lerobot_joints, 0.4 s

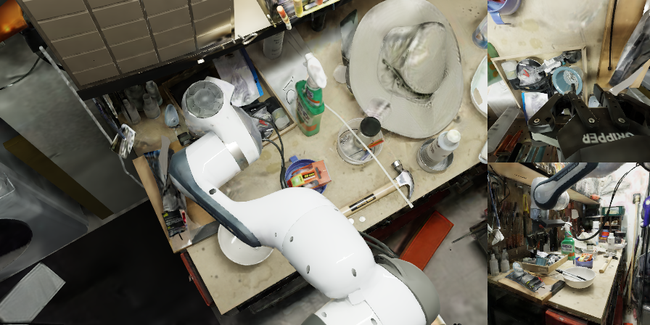R joints -2 31 6 -88 -8 129 11, 742 22 118, 16 -4 -99, 8 100 -3, 42. Camera 328 157 1273, 26 -15 -95, -49 -87 0
{"j1.pos": -2.3, "j2.pos": 31.2, "j3.pos": 5.8, "j4.pos": -87.7, "j5.pos": -8.5, "j6.pos": 129.4, "j7.pos": 10.8, "grip.pos": 47}

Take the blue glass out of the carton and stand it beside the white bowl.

{"j1.pos": -2.4, "j2.pos": 34.2, "j3.pos": 5.4, "j4.pos": -87.2, "j5.pos": -8.9, "j6.pos": 132.3, "j7.pos": 10.8, "grip.pos": 47}
